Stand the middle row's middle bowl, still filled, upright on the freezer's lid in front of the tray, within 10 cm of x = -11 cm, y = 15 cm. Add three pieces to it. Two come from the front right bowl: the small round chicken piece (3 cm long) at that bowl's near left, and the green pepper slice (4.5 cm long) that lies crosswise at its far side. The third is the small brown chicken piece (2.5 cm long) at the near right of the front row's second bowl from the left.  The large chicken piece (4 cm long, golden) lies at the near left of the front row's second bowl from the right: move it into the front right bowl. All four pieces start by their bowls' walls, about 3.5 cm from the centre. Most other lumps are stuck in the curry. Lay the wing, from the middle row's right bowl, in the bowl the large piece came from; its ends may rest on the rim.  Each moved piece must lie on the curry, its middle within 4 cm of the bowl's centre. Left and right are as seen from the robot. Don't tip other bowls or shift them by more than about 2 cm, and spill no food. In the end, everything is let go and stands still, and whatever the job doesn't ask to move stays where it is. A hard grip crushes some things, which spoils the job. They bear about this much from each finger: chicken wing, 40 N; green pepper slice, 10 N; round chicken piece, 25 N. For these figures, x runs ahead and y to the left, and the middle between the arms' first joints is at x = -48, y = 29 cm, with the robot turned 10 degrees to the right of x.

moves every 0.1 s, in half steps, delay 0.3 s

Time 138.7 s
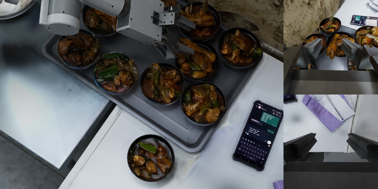C570 R588720241501600503583501445076e594686188 L531737369571570502490512401050e400643360

L498504501
L499504503
L499504503
L500504500
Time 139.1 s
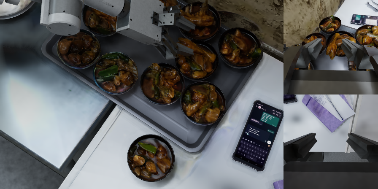C570 R588720241501600503583501445076e594686188 L530738369571570502490512401050e400644360

L500504500
L500504500
L500504500
L500506500
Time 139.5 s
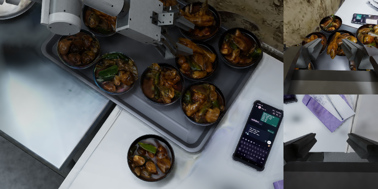C570 R588720241501600503583501445076e594686188 L530739370571570502490512401050e400645360

L502504499
L502504499
hold
hold
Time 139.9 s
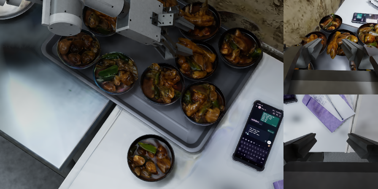C570 R588720241501600503583501445076e594686188 L530740370571570502490512401050e400645360

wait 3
L500502500
hold
L498504501
L498504501
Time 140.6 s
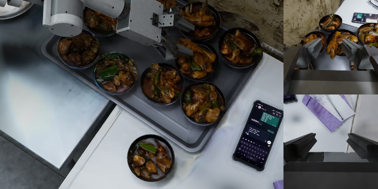C570 R588720241501600503583501445076e594686188 L531740370571570502490512401050e400646359

L500504500
L500504500
L500504500
L500506500
